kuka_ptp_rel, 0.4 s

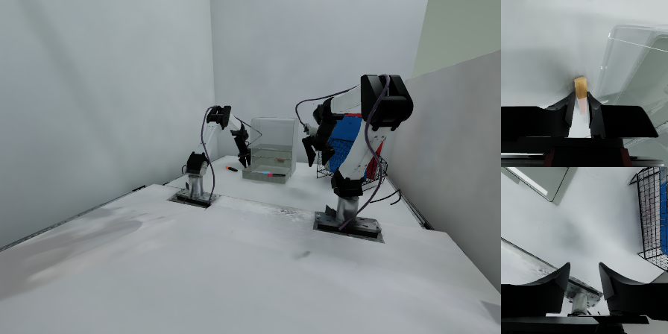R joints 24 63 49 -47 -3 -7, 212 -185 155, 40 28 -87, 58 -81 1, 59. L joints 5 138 109 -49 18 -7, 472 246 21, 19 -32 -93, 6 -94 34, 21. Camera -700 -224 399, 89 34 -29, 36 -93 0

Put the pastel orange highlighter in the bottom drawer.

R: PTP_REL {A1 -1.22, A2 -3.11, A3 -1.13, A4 -2.17, A5 1.96, A6 3.88}
R: GRIP(59.6)
L: PTP_REL {A1 0.44, A2 -14.58, A3 -17.83, A4 4.40, A5 0.27, A6 7.55}
L: GRIP(0.0)
